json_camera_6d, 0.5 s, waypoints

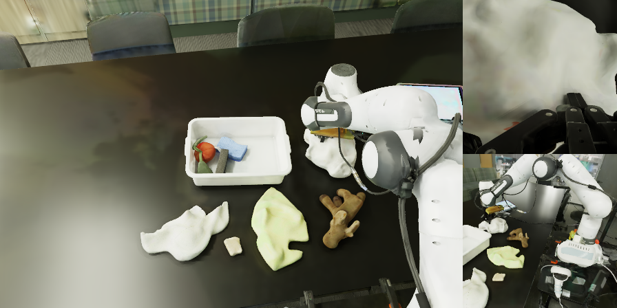R 333 -53 1293, 4 55 83, -98 -15 15, 2. Camera 1073, 0 -61 -79
{"arm": {"position": [0.333, -0.053, 1.293], "rotation": [-0.207, 0.821, -0.532, -0.977, -0.153, 0.146], "gripper": 0.002}}

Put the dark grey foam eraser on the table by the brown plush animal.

{"arm": {"position": [0.331, -0.055, 1.301], "rotation": [-0.207, 0.833, -0.513, -0.978, -0.163, 0.130], "gripper": 0.030}}
